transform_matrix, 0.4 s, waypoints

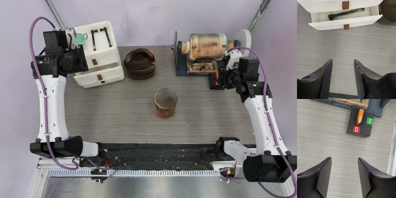R 291 -317 228, 78 3 -63, 12 -99 10, 46. L 321 318 344, 74 5 -67, 10 -99 4, 34. Camera -175 30 909, 49 2 -87, -4 -100 -4
right matrix: 0.618 0.117 0.778 0.291 0.153 -0.988 0.027 -0.317 0.771 0.103 -0.628 0.228; gripper: 0.046
left matrix: 0.669 0.099 0.737 0.321 0.093 -0.994 0.050 0.318 0.738 0.035 -0.674 0.344; gripper: 0.034

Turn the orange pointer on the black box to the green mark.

right matrix: 0.627 -0.067 0.776 0.403 -0.040 -0.998 -0.053 -0.364 0.778 0.002 -0.629 0.130; gripper: 0.044
left matrix: 0.547 0.213 0.810 0.481 0.122 -0.977 0.174 0.292 0.828 0.003 -0.560 0.352
